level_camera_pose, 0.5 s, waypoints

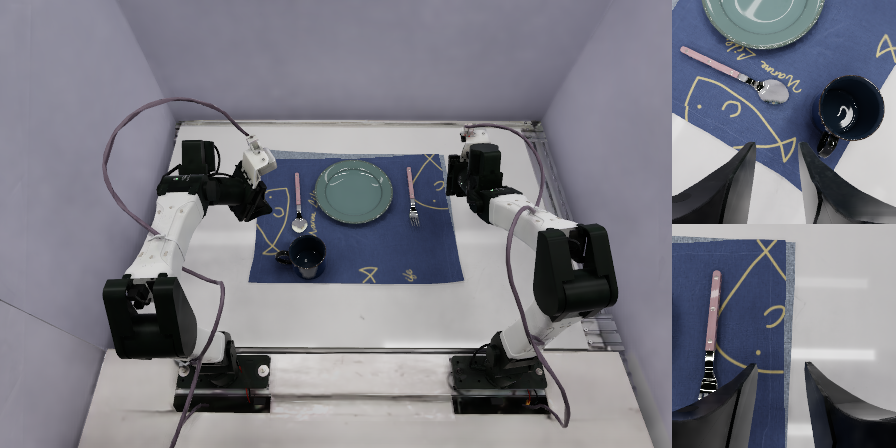R 311 833 630, -2 55 83, 100 -3 4, 40. L -164 761 510, 69 60 41, 53 -2 -85, 34. Camera 960, 0 86 51, 100 0 0
R578708407498555583600497504040 L459690378569560541553498415034

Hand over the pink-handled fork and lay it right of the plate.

done
